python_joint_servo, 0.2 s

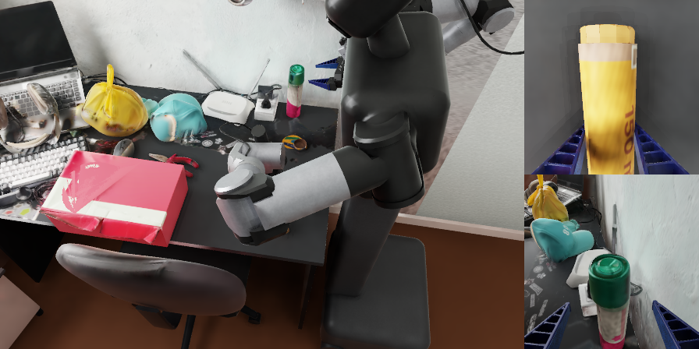R joints 75 -41 9 -136 -57 -35 -118, 159 -364 198, 95 -18 -26, -18 -98 0, 79. L joints -73 42 -94 -108 72 54 74, 221 32 22, -14 -24 -96, -93 -29 21, 43. Camera 138 743 1092, 10 -60 -79, -99 -17 0
right.servo_j([1.315, -0.721, 0.160, -2.371, -1.000, -0.610, -2.060])
right.gripper.move(0.079)
left.servo_j([-1.279, 0.729, -1.636, -1.884, 1.253, 0.936, 1.293])
left.gripper.move(0.043)

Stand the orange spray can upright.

left.servo_j([-1.279, 0.728, -1.636, -1.887, 1.246, 0.938, 1.285])
left.gripper.move(0.000)
